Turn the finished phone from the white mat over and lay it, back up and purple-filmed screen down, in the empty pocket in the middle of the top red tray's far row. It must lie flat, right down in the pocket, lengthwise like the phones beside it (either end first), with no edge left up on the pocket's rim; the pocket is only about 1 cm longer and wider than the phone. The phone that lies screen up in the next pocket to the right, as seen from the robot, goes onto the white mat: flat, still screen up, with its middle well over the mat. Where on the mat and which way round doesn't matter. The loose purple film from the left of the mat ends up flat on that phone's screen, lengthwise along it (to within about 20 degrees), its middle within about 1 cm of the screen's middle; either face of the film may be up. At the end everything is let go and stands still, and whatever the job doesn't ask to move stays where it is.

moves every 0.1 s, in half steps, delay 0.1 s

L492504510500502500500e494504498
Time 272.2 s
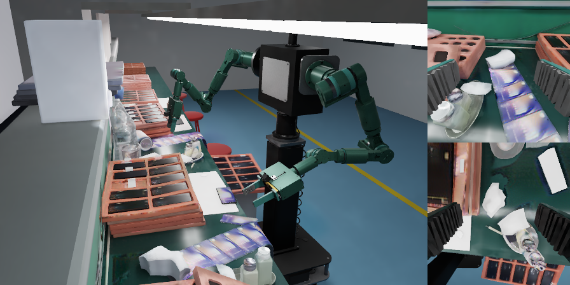C520 R438654720479597489468504595080e488630761 L529650514413539470468500595080e661628560

L467512543503512499500e482514491
L440522584507524498500e462528482
L418528626508534496500e443538475
L403530667506544494500e424544468
L404530699502554494500e409546465
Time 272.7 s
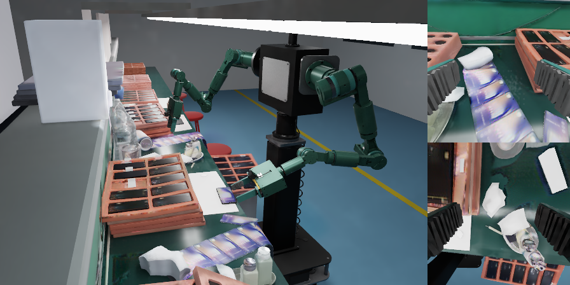C520 R438654720479597489468504595080e488630761 L513657541410543495492496600080e650634555

L418530721496564492500e397544461
L441532728490570492500e385538458
L471538728482574491500e380530456
L501552709472576490500e373520456
L524564675465576492500e373510458
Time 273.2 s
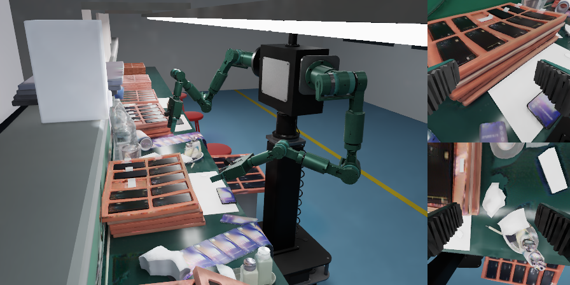C520 R438654720479597489468504595080e488630761 L502669602428554544555506583080e622642545

L542576632460572492500e380500461
L550582590458566491500e387490465
L549582546458558491500e400484470
L544578514462550493500e414482473
L534566493468540495500e430482477
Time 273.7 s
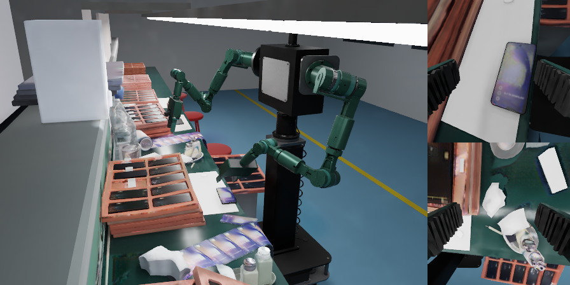C520 R438654720479597489468504595080e488630761 L515691624463577552592521533080e596641537

L523548485474528495500e450484484
L512526485484516496500e469490491
L504506495496506499500e489496496
hold
hold
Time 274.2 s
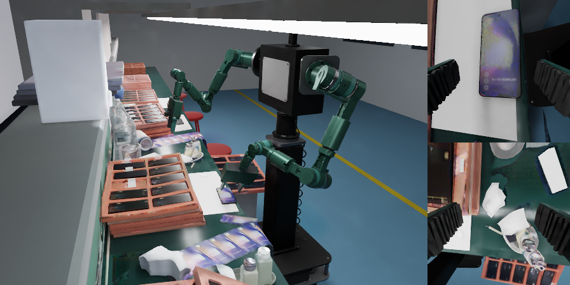C520 R438654720479597489468504595080e488630761 L519698622472584546596522518080e587639534

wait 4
L498506499
L497512497499500497500
L497512497
L496510499501502496500
L498510499
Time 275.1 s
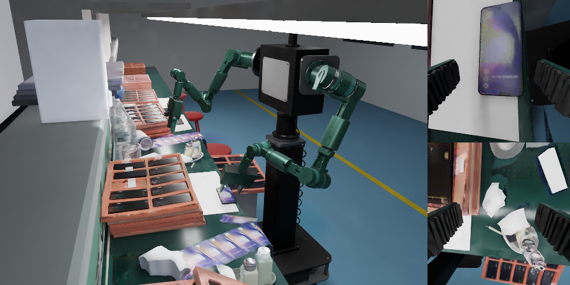C520 R437654720479597489468504595080e488630761 L518700621475585546597520517080e586639534

L497508497
L499508497501500498500
L498508499
L498510499499500496500
L499508497
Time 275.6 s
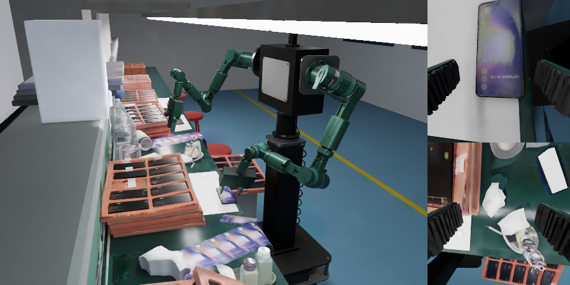C520 R437654720479597489468504595080e488630761 L517703620476585547597518517080e585638533

L498506499
L499508502501500496500
L499508504
L499508504501500496500
L501506503
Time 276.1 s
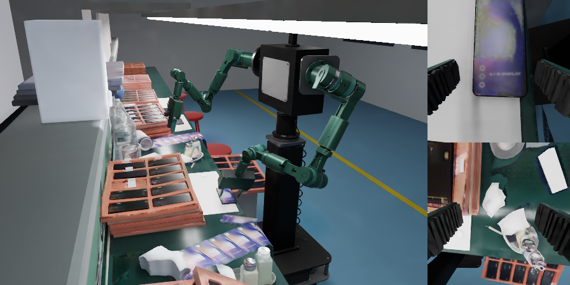C520 R437654720479597489468504595080e488630761 L517705620479586547598514517080e583638534

hold
hold
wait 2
L501504503501500496500
L502506505502502494500
L499508502502500494500
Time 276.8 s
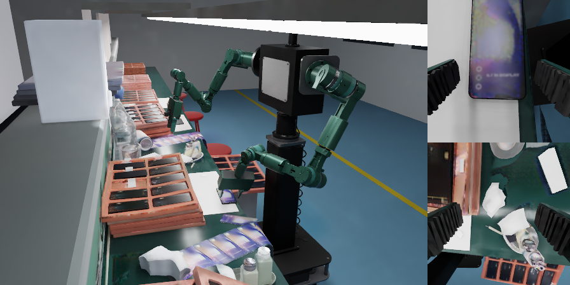C520 R437654720479597489468504595080e488630761 L518706620482586548598512516080e582637534

L498512499499500496500
L494510500499500496500
L487506500502500494500
L491508497502500488500
L497510497502500482500
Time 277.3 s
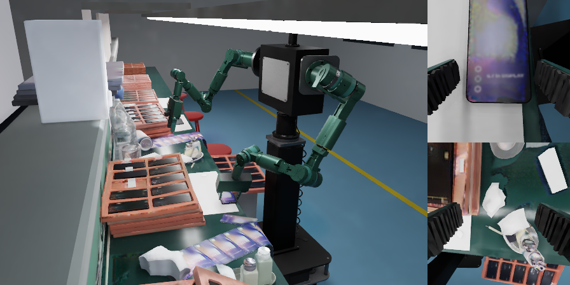C520 R437654720479597489468504595080e488630761 L516709620488587548599505516080e579636535

L498506499502500488480
L500502500501498498480
L498500499500500500485
L500500500500500500486
L500500500500500500486
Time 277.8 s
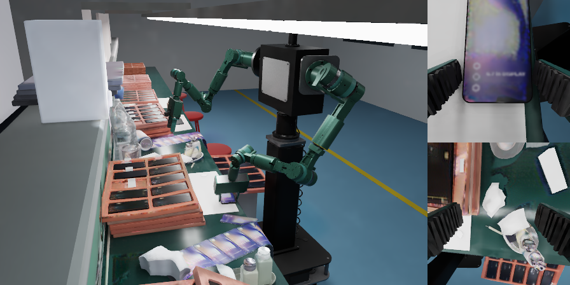C520 R437654720479597489468504595080e488630761 L516710620492587549599499517076e576635536

L496490501503498503490
L490478503508496507490
L481458506516494514490
L473442505522492521490
L468434507525490526490
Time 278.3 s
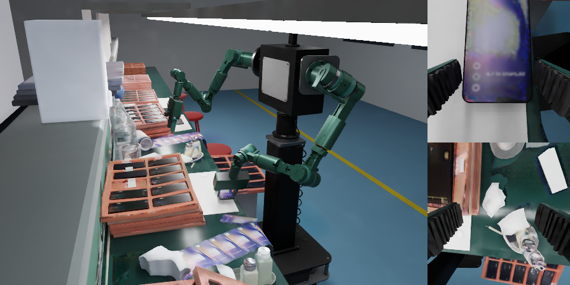C520 R437654720479597489468504595080e488630761 L512701622481579558597507521076e580636532

L470432506525490526490
L472434507525492524490
L468430507527490525490
L468428507527490525490
L470428506527490527490
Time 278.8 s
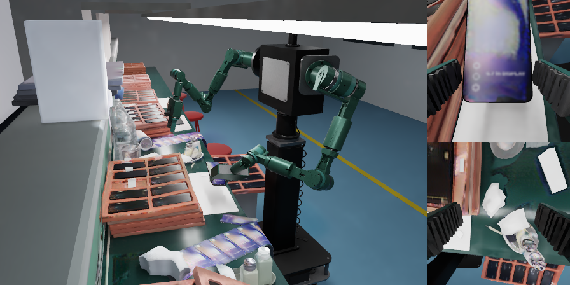C520 R437654720479597489468504595080e488630761 L503682624459556572591524533076e591638527

L470432506525490524490
L469430508525490524490
L472434507525490524490
L473436505523490523490
L480454503517494517490
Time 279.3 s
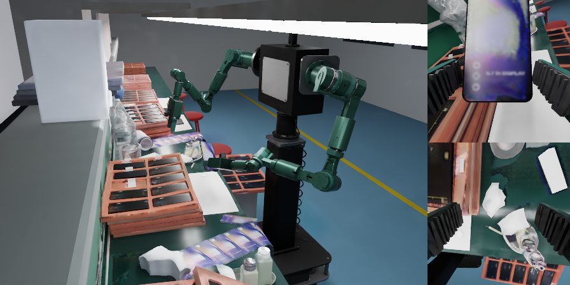C520 R437654720479597489468504595080e488630761 L494663625442526577580535549076e596639525

L486468503511496510490
L493486502505498504490
L498494499
hold
hold
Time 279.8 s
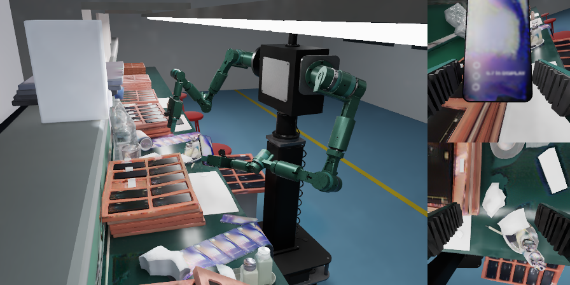C520 R437654720479597489468504595080e488631760 L493659626440520577578536552076e595638523

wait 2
R508508490496502494500e504504495
R528526459483508481500e514512484
R556546420467518462500e531522469
R583556388454526445500e544530454
R605548362447532430500e556532444
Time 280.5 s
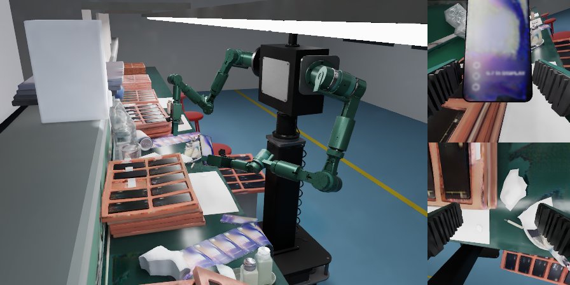C520 R448663705502595469485531594080e494634754 L493659626440520577578536552076e595638523

R622528340441540415500e566532437
R620502339443544405500e571528432
R612474345444544397500e575522429
R591452361448542396500e573516433
R563444385457536401500e567508439
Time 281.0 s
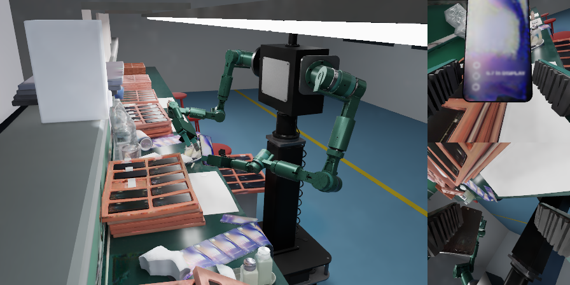C520 R477661665543540419563551559080e510640738 L493659626440520577578536552076e595638523

R540448412464530412500e555504448
R521458442473522433500e543500463
R512476468485512458500e525500477
R504492489495504485500e507500492
hold
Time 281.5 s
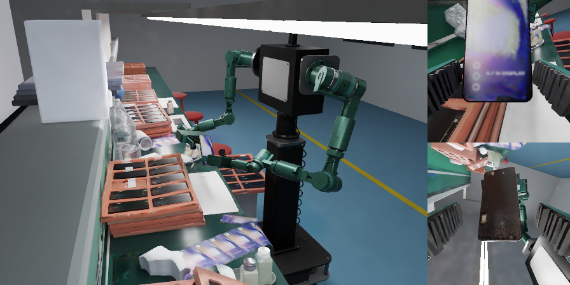C520 R483652651539501408590520539080e521641728 L493659626440520577578536552076e595638523

hold
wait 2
R509484486498494506500
R520468473496488511500
R516474480497490509500
R510488491498494506500
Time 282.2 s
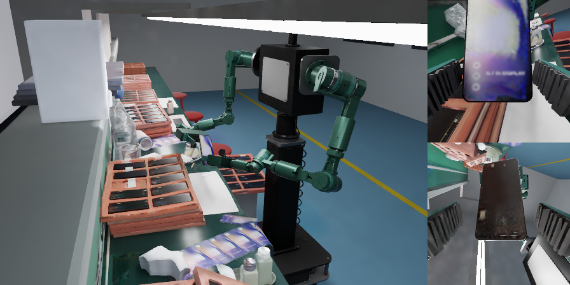C520 R485648647544501410587525543080e520640727 L493659626440520577578536552076e595638523

R503496497
hold
hold
hold
R504498499
R507498498
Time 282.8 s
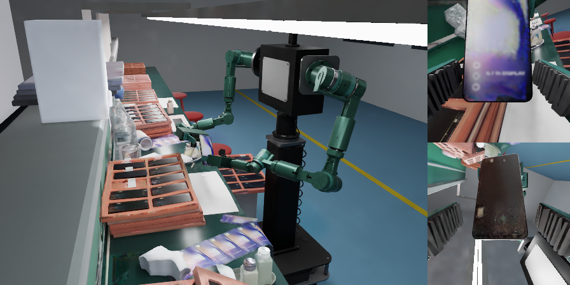C520 R486648647545501410586527543080e520640726 L493659626440520577578536552076e595638523

R510496497501498498500
R507498498
R502494494
R503490492499498502500
R500494494
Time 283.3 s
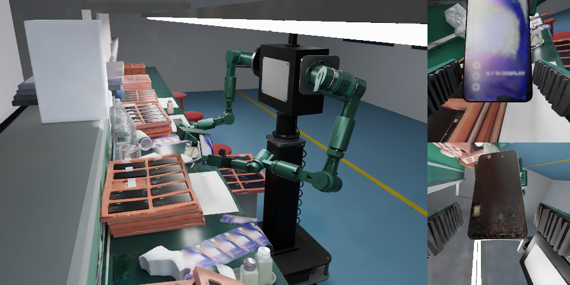C520 R487646646546501411586526545080e520640726 L493659626440520577578536552076e595638523

R497496497501498504500
R496498499e491502512
R497498497e491502512
hold
R501496496497492508500
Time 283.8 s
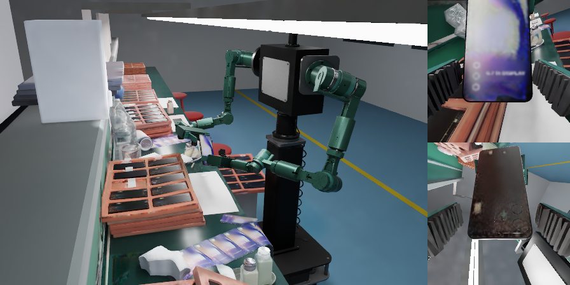C520 R487645645547502412584528546080e518639726 L493659626440520577578536552076e595638523

R504492495496484516500
R501494496498490510500
hold
hold
hold
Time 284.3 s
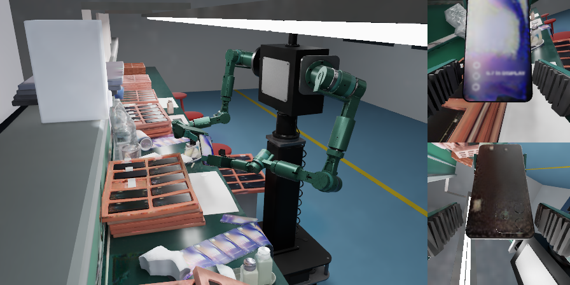C520 R487644644553504415579535551080e514638726 L493659626440520577578535552076e595638523

R500500500500500500480
R500500500500500500480
R500500500500500500486
R500500500500500500486
R500500500500500500486
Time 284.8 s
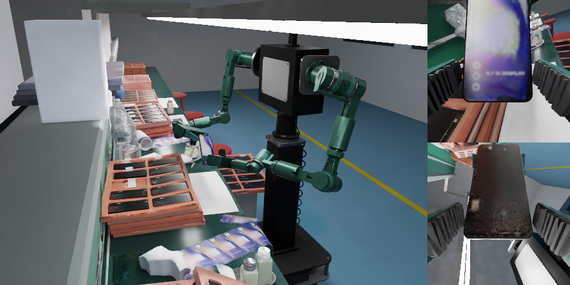C520 R488644645553504415579535551076e514638726 L493659626440520577578535552076e595638523

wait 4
L500500500500500500514
L500500500500500500506
hold
hold
hold
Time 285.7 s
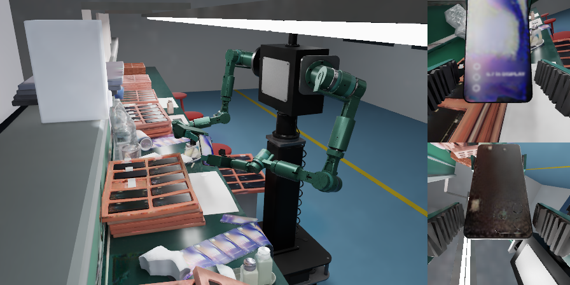C520 R488645644553504415579534551076e514638726 L493659626440520577578536552081e597638524

hold
L509492493
L516482486
L524468470498496493500
L529458455496492488500
L521460448496484482500
L513462445494480475500
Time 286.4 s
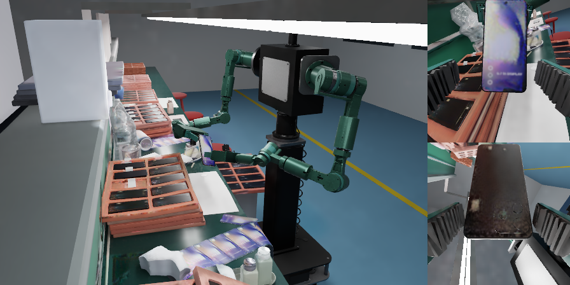C520 R488645644553504415579534551076e514638726 L498650616437527573577530556081e606640527

L510468448492480474500
L506464449494480476500
L506472466495486483500
L504486478496492488500
L502492490498496495500
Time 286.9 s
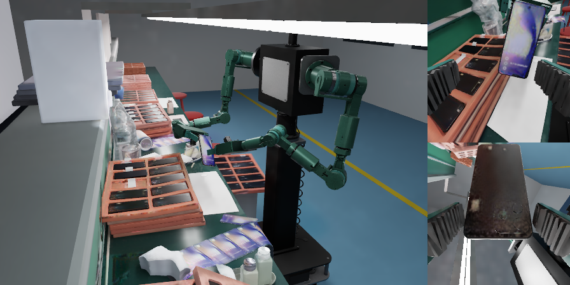C520 R488645644553504415579534551076e514638726 L501643606434543562573518566081e611643536

L499498497
hold
hold
hold
R494496498502500505490
R491494495505498510490
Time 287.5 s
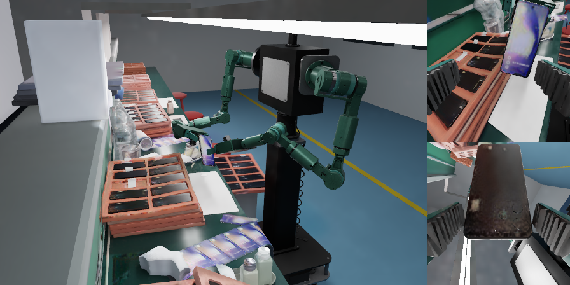C520 R488645645553506415578535552076e513638726 L500642605433543561572518566081e610643537

R483488489508498520490
R477484487512498526490
R471480485514498531490
R469480485516498533490
R469478485516496533490
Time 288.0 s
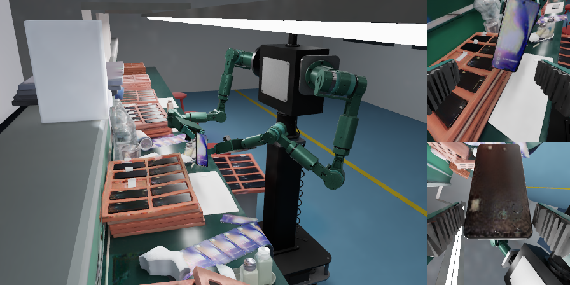C520 R482641641551528418568546558076e507635724 L500642605433543561572518566081e610643537

R469478485516496533490
R468478482516498533490
R470480483514498531490
R469478485516496533490
R468478484516498533490
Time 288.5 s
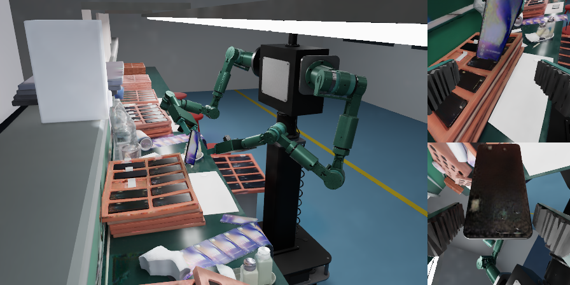C520 R474635637541553426551554567076e496628721 L500642605433543561572518566081e610643537

R468478484514498533490
R468478484516496533490
R468478484516498533490
R469478487516498533490
R467476486516496533490
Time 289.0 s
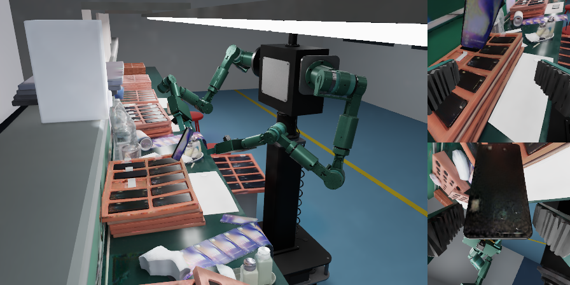C520 R466630633523574437532556577076e487619716 L500642605433543561572518566081e610643537

R469478485514496531490
R469478485516498533490
R469478485516498533490
R469476485514498531490
R471476485514496531490
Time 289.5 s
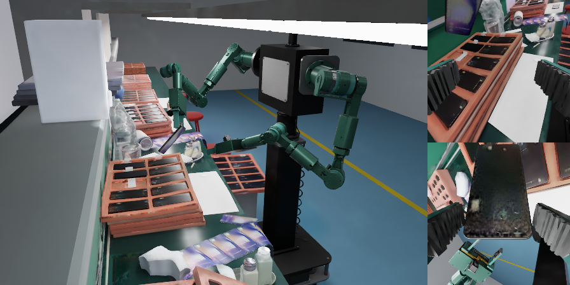C520 R457624629501586449514551585076e481609711 L500642605433543561572518566081e610643537

R478484490509498522490
R486490493506500513490
R493494495504500506490
R499496497
hold
